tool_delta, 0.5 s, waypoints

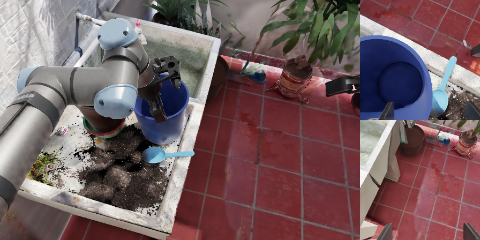R 391 464 405, 0 88 48, 100 -3 5, 87. L -56 626 477, 23 96 13, 24 7 -97, 87. Camera 884, 0 82 57, 100 0 0

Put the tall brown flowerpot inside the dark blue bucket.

L348422463506471474499
